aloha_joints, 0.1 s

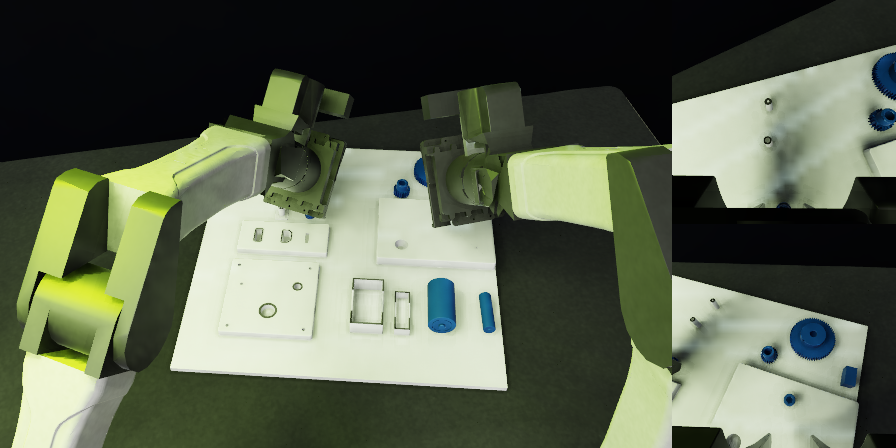R joints 2 99 57 -2 -1 -1, 427 -236 62, 72 3 -69, 4 -100 0, 34. L joints -32 140 114 -23 0 0, 503 -68 24, 55 -35 -76, -53 -85 0, 32. Camera -131 12 717, 65 -12 -75, -19 -98 0
[-0.563, 2.447, 1.993, -0.407, 0.001, -0.001, 0.44, 0.027, 1.720, 0.986, -0.028, -0.013, -0.009, 0.46]

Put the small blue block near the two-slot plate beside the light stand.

[-0.563, 2.447, 1.993, -0.407, 0.001, -0.001, 0.45, 0.026, 1.718, 0.992, -0.029, -0.014, -0.010, 0.45]
